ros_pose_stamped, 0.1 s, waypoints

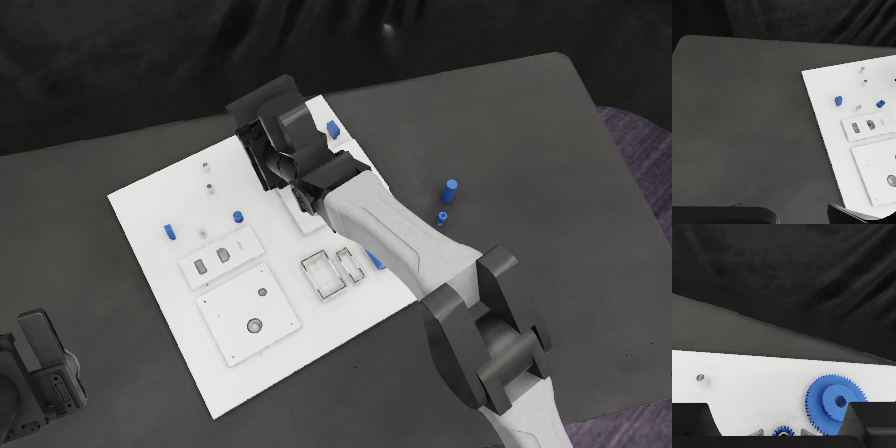R 619 -39 32, 77 26 -59, 32 -95 0, 32. L 334 255 207, 71 1 -70, 2 -100 1, 73. Camera 159 -2 780, 40 -13 -91, -29 -96 1
right_pose: {position: {x: 0.6188, y: -0.0395, z: 0.0316}, orientation: {x: -0.879, y: -0.144, z: -0.449, w: 0.074}}
right_gripper: {position: 0.0315}
left_pose: {position: {x: 0.3341, y: 0.2552, z: 0.2068}, orientation: {x: 0.923, y: 0.013, z: 0.385, w: 0.002}}
left_gripper: {position: 0.0732}

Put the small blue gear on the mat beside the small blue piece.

right_pose: {position: {x: 0.6221, y: -0.0433, z: 0.0300}, orientation: {x: -0.877, y: -0.144, z: -0.453, w: 0.076}}
left_pose: {position: {x: 0.3340, y: 0.2552, z: 0.2064}, orientation: {x: 0.923, y: 0.013, z: 0.384, w: 0.002}}
